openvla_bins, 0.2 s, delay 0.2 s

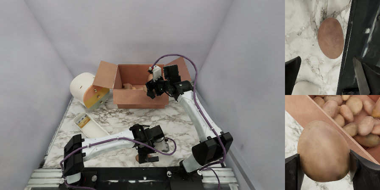R 58 -28 719, -58 -10 81, 71 -54 44, 68. L 10 330 684, 26 66 70, 6 71 -70, 92. Camera 851, 0 -62 -78

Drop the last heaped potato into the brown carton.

130 109 122 131 126 134 73 128 137 137 137 129 125 195
